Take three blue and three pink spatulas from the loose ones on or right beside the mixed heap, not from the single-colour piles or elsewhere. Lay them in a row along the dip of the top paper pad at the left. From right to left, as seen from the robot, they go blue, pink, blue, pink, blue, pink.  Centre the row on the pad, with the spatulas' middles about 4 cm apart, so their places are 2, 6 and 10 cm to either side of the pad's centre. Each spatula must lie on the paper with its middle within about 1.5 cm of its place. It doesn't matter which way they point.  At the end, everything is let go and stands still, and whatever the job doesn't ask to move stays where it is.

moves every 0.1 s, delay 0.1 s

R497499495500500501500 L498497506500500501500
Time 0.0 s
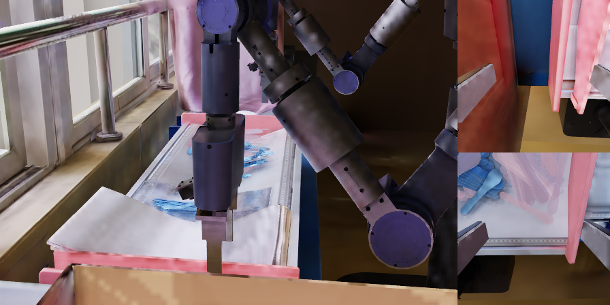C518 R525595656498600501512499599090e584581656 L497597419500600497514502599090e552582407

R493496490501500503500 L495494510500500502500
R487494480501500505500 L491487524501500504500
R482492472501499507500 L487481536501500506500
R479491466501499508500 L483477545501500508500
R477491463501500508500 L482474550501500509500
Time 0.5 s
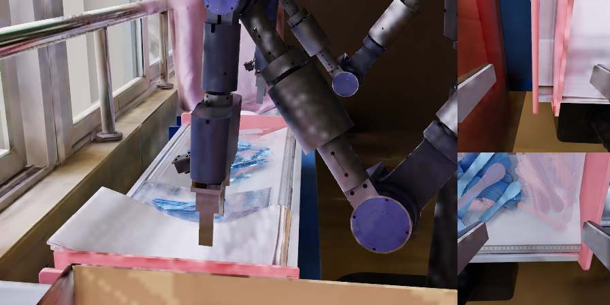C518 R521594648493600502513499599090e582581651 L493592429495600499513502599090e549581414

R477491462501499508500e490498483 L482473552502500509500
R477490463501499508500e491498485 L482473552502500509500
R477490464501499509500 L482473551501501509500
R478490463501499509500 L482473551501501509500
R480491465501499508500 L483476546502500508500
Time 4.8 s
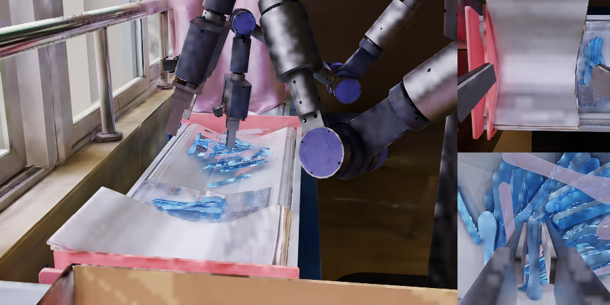C518 R499616606489599498482500598013e578582631 L478567477467594506513499599090e536567443

R500500500500500500504
R501491500 L502501503499502500460
R502482501 L504503506499504500460
R502475498499511498500 L507507512499508499471
R501471494498522497500 L510509517499511498488
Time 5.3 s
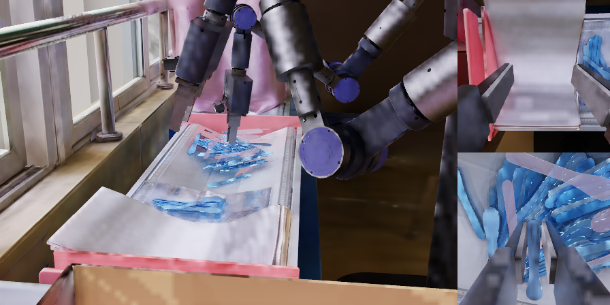C518 R500612606490600499485500599013e576581629 L478567479467594506517500598051e536567443

R498478476497531496500 L516512524498515497495
R496488459497537495500 L519516529497519496500e502502498
R496493452497538495500 L521518532497522496500e501502497
R496496450496538495500 L522519534497524496500
R496496451496538494500 L523519535497523496500
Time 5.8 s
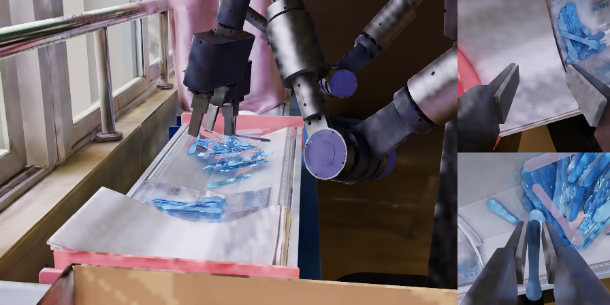C518 R499604590498600498550503587013e570574609 L487575494476596512550502586044e538569444

R496496452496538494500 L523518535497523496500
R496496452496538495500e497482468 L523519534497523495500
R497497452496538495500e497483474 L523519534497523495500e494494503
R500497455498521497500 L521517532497521496500e491492502
R503497458499505499500 L520516530497520497500
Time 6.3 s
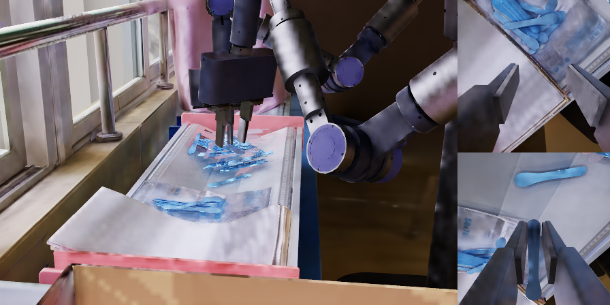C518 R497603567503600491594500535013e569565590 L500585511489598514581501559044e539568447

R505498467e499496495 L516513525498517497500
R506499475e497501504 L513510520498513498500
R503500488 L508506513499508499500e492493500
R501500498 L506504508499505499500e490493496
L502502503499503499500
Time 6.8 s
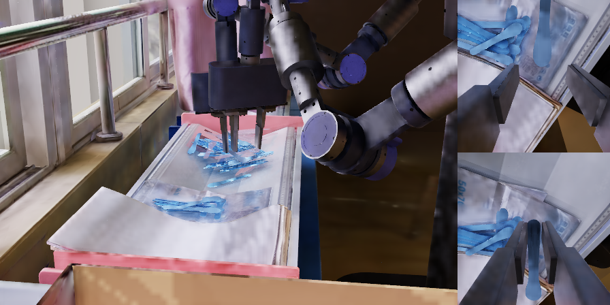C518 R500602550504599490595499531013e569562586 L508592524497599512595499533044e536565450

Re496502507
Re496502507
hold
hold
hold
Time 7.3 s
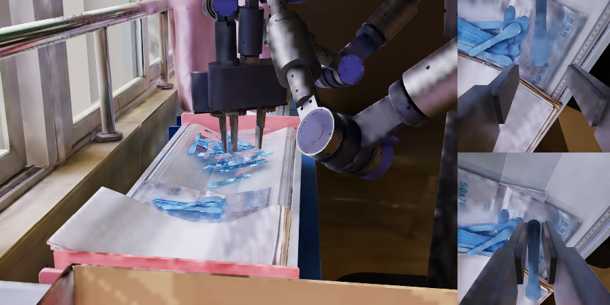C518 R499602551503599490595500530013e568562587 L508592524498599511595498532044e535564450

hold
L499509504
L497517507500501500500
L496520507
L496520507500501500500
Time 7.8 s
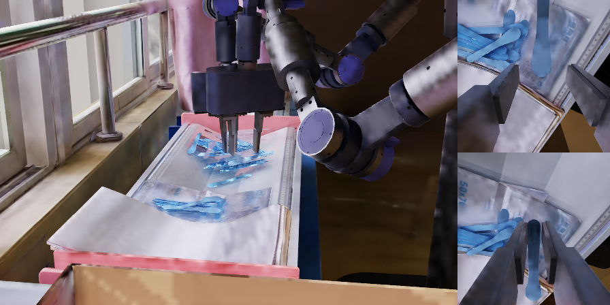C518 R499602550503599490595500530013e568562587 L506596527498599512595498531044e535564450

L498511504e496499494
L500503501e494497494
hold
hold
hold
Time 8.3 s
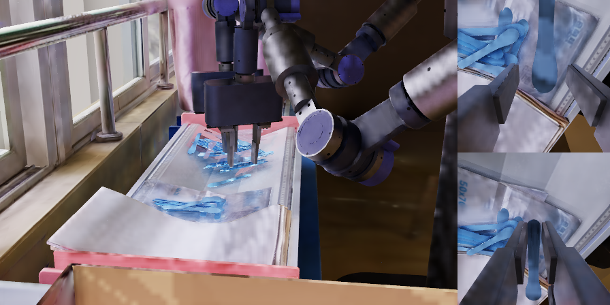C518 R499602550503599490595500530013e568562587 L506601527498599511595498530044e535564448

hold
L500500499500500500473
L500499500500500500473
L500500500500500500491
L500500500500500500495
L500500500500500500495
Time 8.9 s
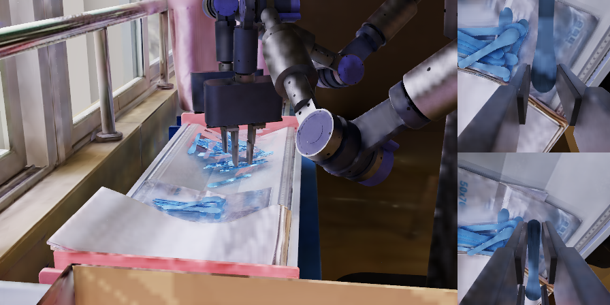C518 R499602550503599490595500530013e568562587 L506601527499599511595498530023e535564448

L500500500500500500495
R500500500500500500514 L500500500500500500505
R500500500500500500512
R498496506 L499500489
R496492511e488501518 L499501478
R494491520e485503525 L489504478500514501500e487498474
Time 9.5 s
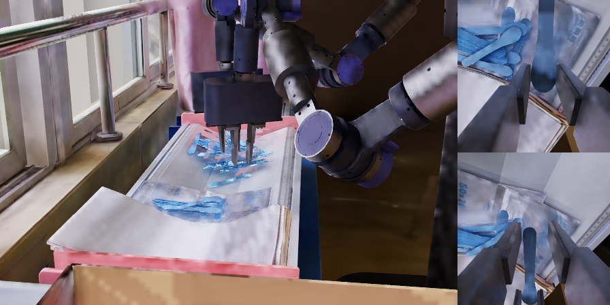C518 R499601552504599490595499531025e567562589 L505601525497599511596499529022e533564446

R492491530 L477507479499528501500e478489472
R494496529501487500500 L473505483499536501500
R495500526502475499500 L474505486499541501500
R496503525503471499500 L473504487499542501500
R496504525502469499500 L473504487499543501500
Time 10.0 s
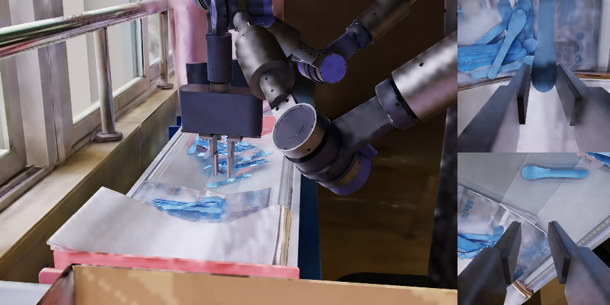C518 R496598565507600493584498554025e560563601 L494604515503599510594500466022e524558434

R496505525502468499500e486497527 L474504488499542502500
R495505525503468499500 L474504488499542502500
R496505525503469499500 L474504488499542501500
R496505525502468499500 L473504487499542501500
R496505525502468499500 L474505487499541502500
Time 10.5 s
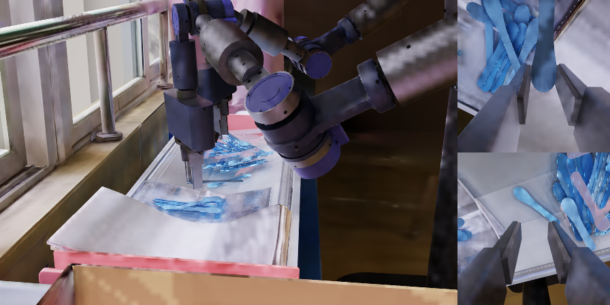C518 R494601577510599502541494591025e553562613 L482606510506600505544502410022e515548431

R496505525503468499500 L475506488499540502500e494489503
R496507524503469499500 L477512490499525501500e498495504
R497508524503469499500 L480518492500511500500
R498514523502481499500e505507515 L490520495500505500500
R498519522500494500500e510511512 L498520499
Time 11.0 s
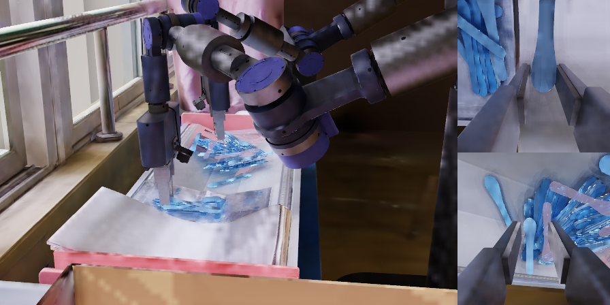C518 R492605591509599513476490597025e551562626 L468613503505600500487501401022e512543431

R500520513 L500517500
R501518506 L500514500
R501510502 L500508500
R500502501 L501502500
hold
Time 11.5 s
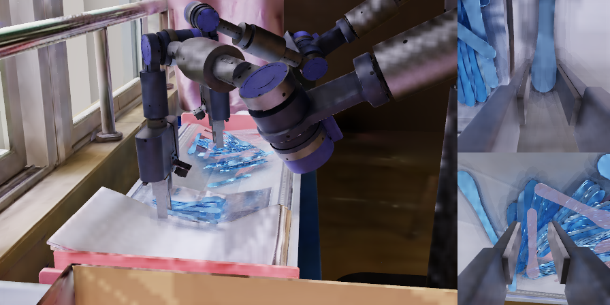C518 R492612597508599512473490596025e554565630 L468619503505600500487501401022e514544432

hold
R501505500501500499500 L499501500500500500514
R502510500502500499500 L499500500500500500508
R502512500502500499500
R501512500502500498500
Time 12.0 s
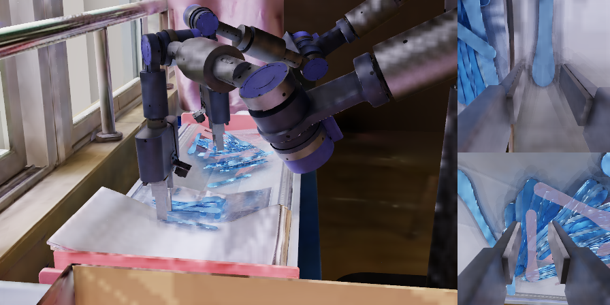C518 R492615597509599514473489596025e554566629 L468619503505600500487501401032e513544432

R501509500 L500493500
R501506500 L500487500
R501506501 L500480500
R500506501 L500475500
R500506501 L499478500
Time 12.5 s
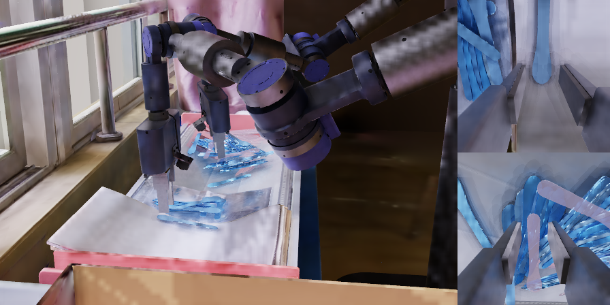C518 R493619597511598516473488596025e555566629 L469616503505600499486500401031e513543431

R501505501 L499483500
R501503501 L500491500
L500497500
hold
hold
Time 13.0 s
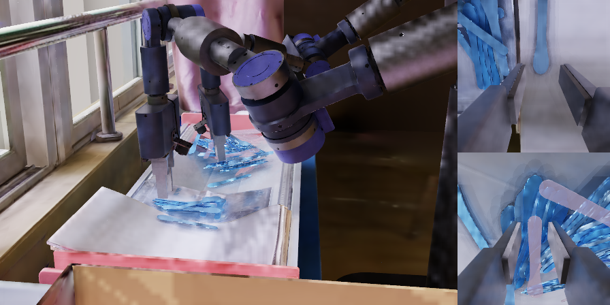C518 R493621597510598516473488595025e556567629 L468608503505600499486500401031e511540431

hold
R500500500500500500483
R500500500500500500483
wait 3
R500500499500500500505
R499491498 L500495504500491499512
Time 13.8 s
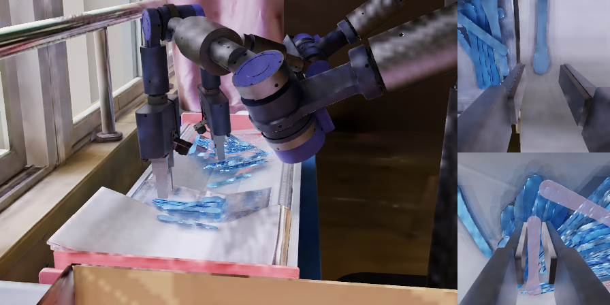C518 R493621597510598516473488595013e555567629 L468608503505600500486500401031e511540431

R498481497 L501490508500483499512
R498476497500510501500 L505483515501474498500
R498472497499520502500 L508479519501465497500
R500471488497531502500 L516482519501462498500
R501472478497539503500 L524486517502461498500
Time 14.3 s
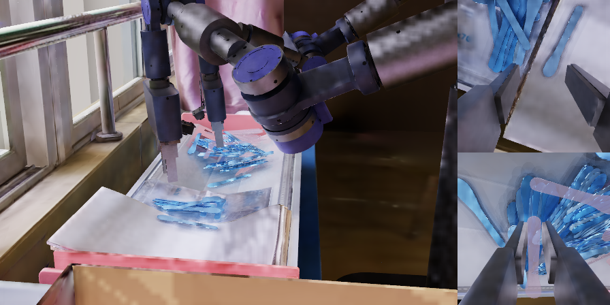C518 R493612597512598514488487598013e553564627 L470601508508600503528501404043e511539435

R502482467497540503500 L528492514502461497500
R504492461496540503500 L531497512501461497500
R505495458496540503500 L532498511501460497500e521530505
R505497459497540502500e518503460 L532499511502461497500e524532507
R505497457496541502500e520503460 L532499512502461497500
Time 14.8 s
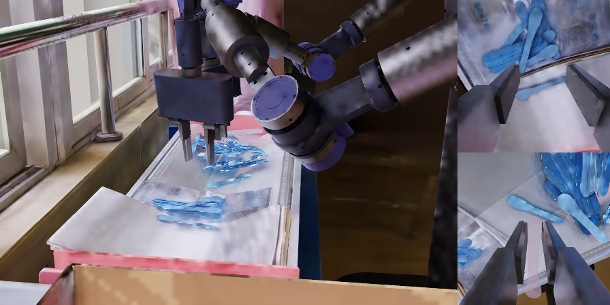C518 R494603580511599499563494578013e556563612 L484596516506599511588500453043e518550436

R506498458496541503500 L532499511501461497500
R508499459498525502500 L529500511501464497500
R510499458499510501500 L527501511501467497500
R508499466499504500500 L522506512501481499500
R508500473e498497497 L518510514501495500500
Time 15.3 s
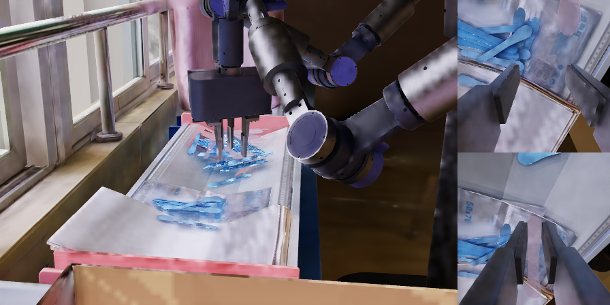C518 R498602556504599490595500531013e565564594 L501596522501598517596494527043e531563442

R505500486e495500506 L509514514
R501500498 L501516512
R499500501 L500509507
L500502502
hold
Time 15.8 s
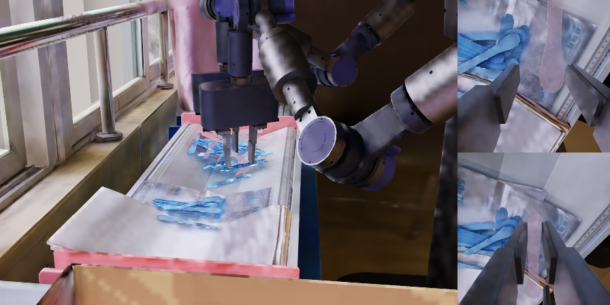C518 R500602550504599490595499531013e565564593 L504601528501598518595494530043e535566444

hold
L504500500
L508500500499499500500
L506500500
hold
hold
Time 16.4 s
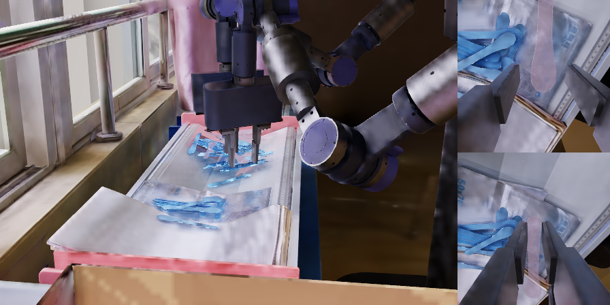C518 R500602550504599490595499531013e565563593 L506601528500598517595494530043e536566445

hold
L499500500500500500474
L500500500500500500474
L500500500500500500491
L500500500500500500495
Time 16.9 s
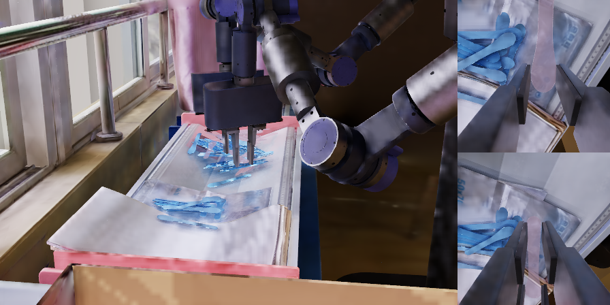C518 R500602550504599490595499531013e565563593 L506601528500598517595494530023e536566445

L500500500500500500495
L500500500500500500495
R500500499501500500514 L500500500500500500505
R500500500500500500512
R498494507 L500501489
R496490514e489499516 L500502478
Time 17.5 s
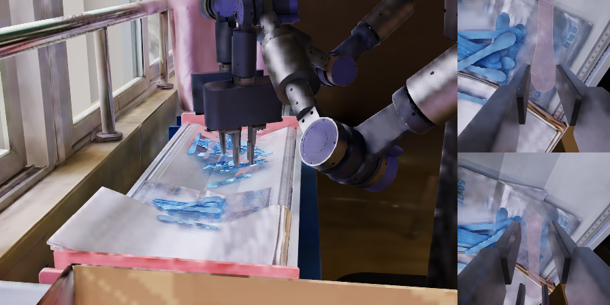C518 R500602550504599490595499531025e564563594 L507601527500598518595494530023e535566444

R493490525e486500523 L488503474499514501500
R489490534 L477504474499527502500e477488471
R488495541503504500500 L472504476499535502500
R486500547506508499500 L470504478499541503500
R485502550507509498500 L470504480499542503500
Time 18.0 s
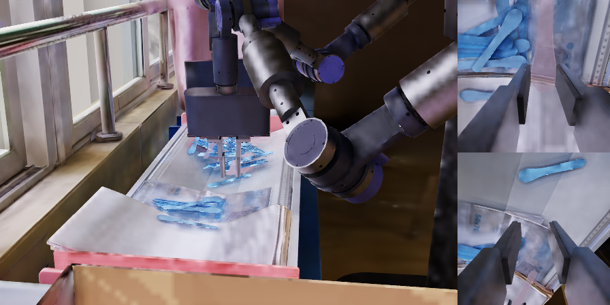C518 R495598567504600492596498527025e559563604 L498603515505599515599497484023e528562432

R484502553507510498500 L470504479499542503500
R485503553507510499500 L471503480499542503500
R485503553506510499500 L471503480498543503500
R485503553506510498500 L470504480498542503500
R485503553507510498500 L471504481499542503500e489484496
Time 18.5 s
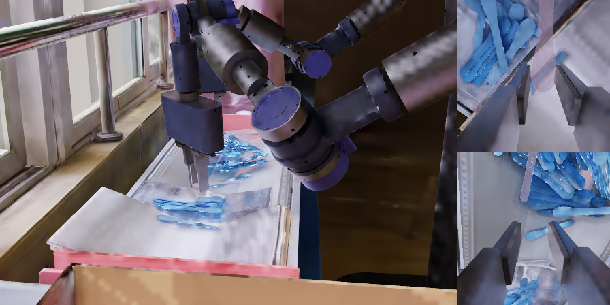C518 R487599592506600503599494511025e554562615 L485606505509599508559501419023e517551426

R484503553507511498500 L471504481499542503500e491486497
R484503553507511498500 L472505482499541503500
R485503552507510499500 L476510484499525502500
R486503551506509499500 L479516486499510501500
R489509544504506499500 L489519492500504500500
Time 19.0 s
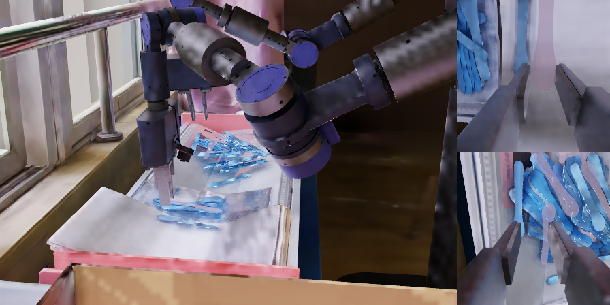C518 R479601620512598514599490490025e547557627 L470609495506600500491501400023e512544424

R492514535502503499500e499498511 L498520498
R498518521e503503504 L500518500
R502520509 L500515500
R502512503 L500507500
R500503501
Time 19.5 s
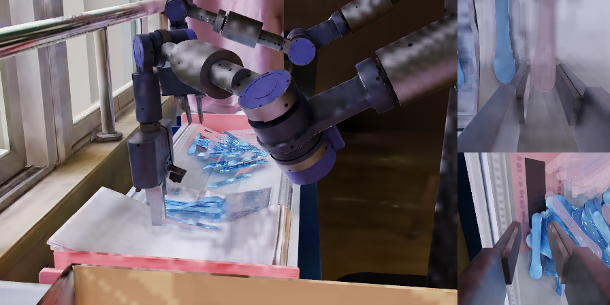C518 R475609637514598517598489483025e547556634 L466619493506600500488501401023e513545423

hold
hold
hold
R501504500 L500500500500500500514
R501509500 L500500500500500500508
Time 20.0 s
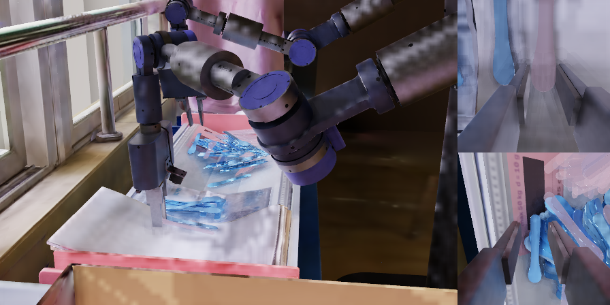C518 R476610637514597517598489483025e547557634 L466619493506600500488501401027e513546423

R502511500
R502510501500501500500
R501508501 L500493500
R501506500 L500486500
R501505500 L500481499
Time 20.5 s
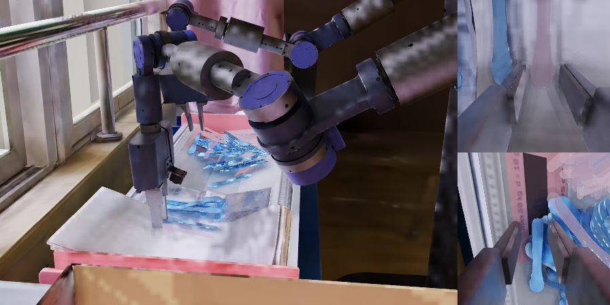C518 R476614638514597518598490482025e548559634 L467618493506600500487500401031e513545423

R501505501 L500476500
R501505501 L499478500
R501506501 L499482501
R500503501 L500491500
hold
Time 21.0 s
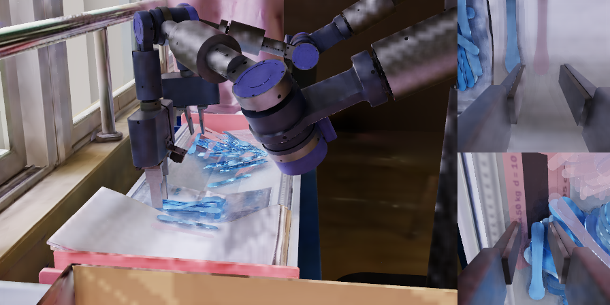C518 R476616639514597518598490482025e549560634 L467608493506600499487500401031e511542423

hold
hold
hold
R502500499500500500483
R503500499500500500483
hold
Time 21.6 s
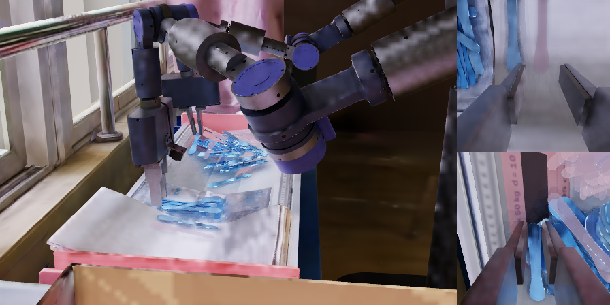C518 R477617639514597518598490482013e550560634 L467608493506600499487500401031e511542423

hold
hold
R500500500500500500505
R499490498 L501494504500493500512
R498480497 L501489508500486500512
R498473491498497501500 L504484514501476499500
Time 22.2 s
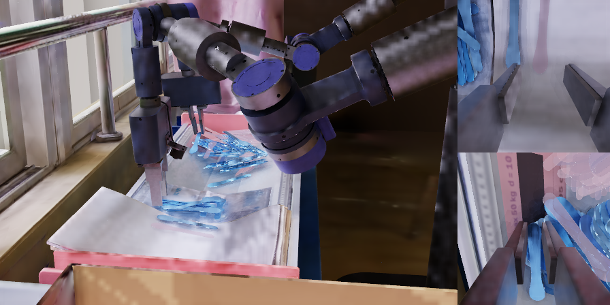C518 R477615638514597518598489482013e550560633 L467607493506600500495500400041e511542423

R499467484496494501500 L508478520501468499500
R506478463495492501500 L516482521501466499500
R513490445494490502500 L524486521501464499500
R516497438493489502500 L528491519501464499500
R517500438493489502500 L531497518501464499500
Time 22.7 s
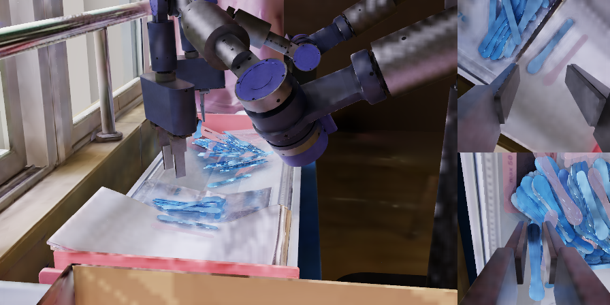C518 R480603620509599510600491496013e550560627 L475597504506600505557501418043e513544429

R516499437493489502500 L531499517501464499500e520526512
R516498436492489502500 L532499517501464499500e522527515
R517498437492489502500 L533499518501464499500
R517498437493489502500e515504466 L532498517501464499500
R516498438494489502500e514502467 L532498517501464499500
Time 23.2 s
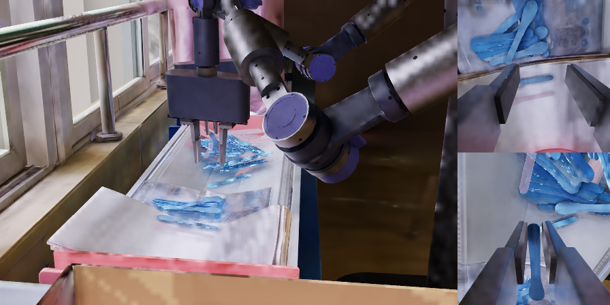C518 R489602586505600498598496517013e557564612 L491595513501600510597501477043e523556436

R517498438493490502500 L533499517501465499500
R515499447495494501500 L528501515501470499500
R514499453498497500500 L525502516501475499500
R511499463 L518507515501488500500
R508499471 L513511515
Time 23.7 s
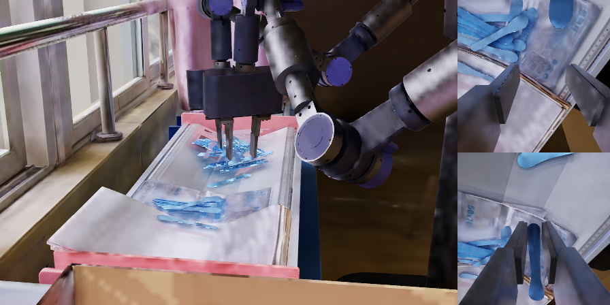C518 R497602559504599490596499529013e563565598 L505595521497599511594499533043e534565445

R504500485e497498501 L505514513
R501500496e494500509 L500515511e497497500
L499509506e495496498
L499502501
hold
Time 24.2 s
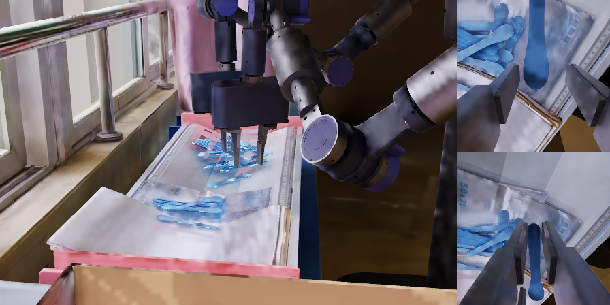C518 R499602551504599490595500530013e563564596 L509601527497599512594499534043e536566447

hold
hold
L497499500499500499500
L494498500
L496498501
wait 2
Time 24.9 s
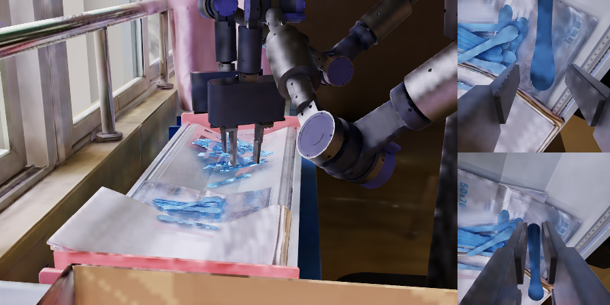C518 R499602551504599490595500530013e563564596 L507601527497599511594499534043e535565447

hold
L500500500500500500474
L500500500500500500474
L500500500500500500491
L500500500500500500495
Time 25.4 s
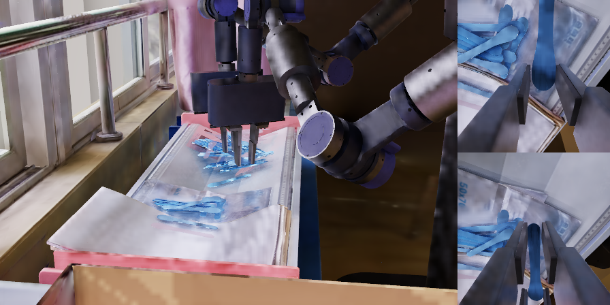C518 R499602551504599490595500530013e563564596 L507601527497599511594499534023e535565447

L500500500500500500495
L500500500500500500495
R500500500500500500514 L500500500500500500505
R500500500500500500512
R498494508 L500500488
R496489516 L500501476
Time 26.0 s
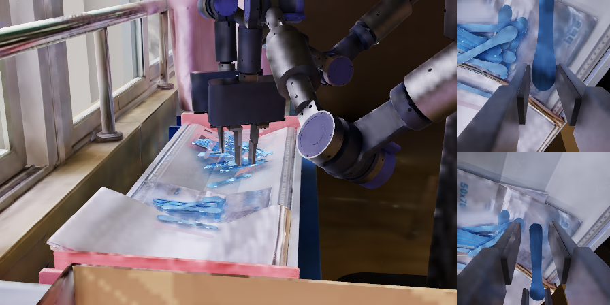C518 R499601551504599490595500530025e563564597 L507601526497599511594499533023e534564446

R493489527e488499522 L488504471500514500500e487499470
R491490536e487501528 L477506470499527500500e478491465
R490495546501499500500 L472505471499535501500
R491500552501497499500 L470504473500542501500
R491503556501496499500 L469504473499543501500
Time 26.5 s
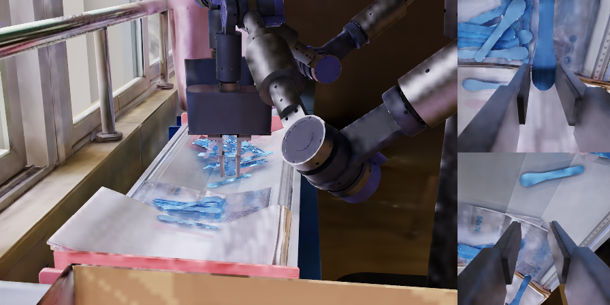C518 R495597566503599490595500531025e558564606 L500602513501599511600499496023e528563433

R490504557501496499500 L470504473499543501500
R490504558501496499500 L470504474500543501500
R491503558501496499500 L470505474500543501500
R491503557501496499500 L470505474499543501500
R490504558501496499500 L469504473499543501500
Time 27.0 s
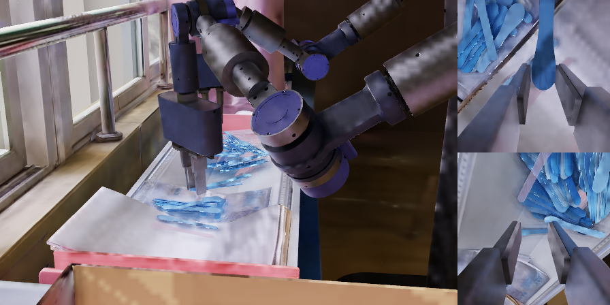C518 R489598599506600492592498540025e554565628 L482606498508600506554501416023e517551420

R491504558501496499500 L470504475499542501500e491485493
R491503559502497499500 L471506475499542501500e493488495
R491503557501496499500e497493528 L476511479500526501500
R491504557501496499500e497492527 L479516481500511501500
R492509548 L489520490500505500500
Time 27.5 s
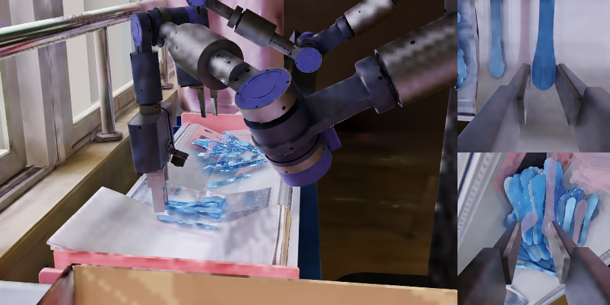C518 R485601630509599494587494548025e553563645 L467609485507600500489501401022e512544416

R494514540501499499500 L497521497
R499518522 L500519499
R501521507 L501515500
R501513501 L501508500
R501503500 L500502500
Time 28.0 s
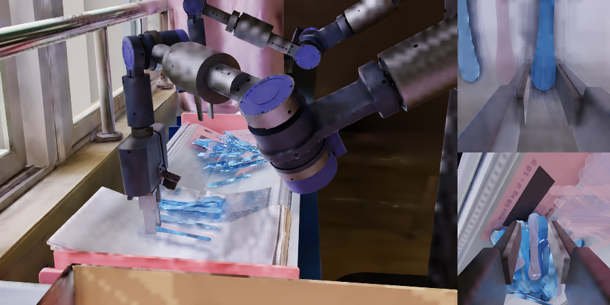C518 R482609645510599496587493548025e554562653 L465618483507600500487501401022e513546415

hold
hold
hold
R500505499498499501500 L500500500500500500514
R500509497 L500500500500500500508
R501511497498500500500
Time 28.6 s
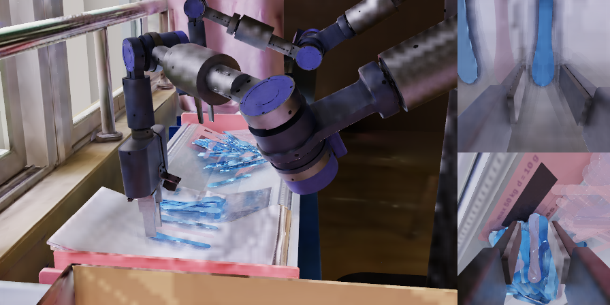C518 R482610645509599495587494549025e555563653 L465619483507600500487501401032e513546415

R501511497497499501500
R501509498 L500493500
R501506499 L500486500
R500505499 L500480500
R500505499 L500476501
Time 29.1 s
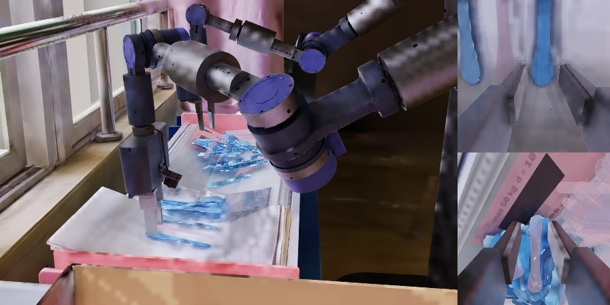C518 R483615644509599493586496550025e557565653 L466617483507600499487500401031e513545416

R501506499 L499478500
R501506500 L500482500
R500503500 L500491500
L500498500
hold
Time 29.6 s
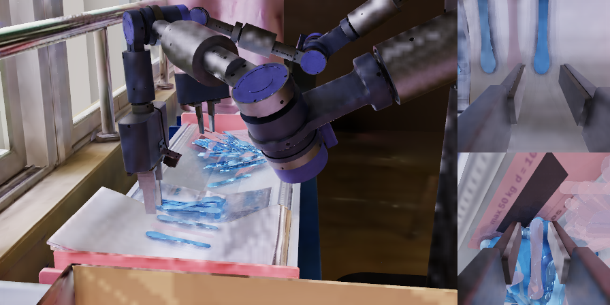C518 R483617644508599492586496550025e558566653 L466608483507600499486500401031e511542415

hold
R501500500500500500483
R502500501500500500483
hold
hold
